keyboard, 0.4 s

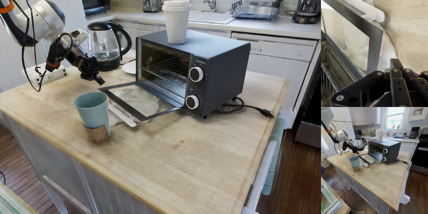R -248 347 745, 66 66 -37, -56 75 35, 0. Camera 406, -2 54 84, 100 4 0

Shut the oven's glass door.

> x1
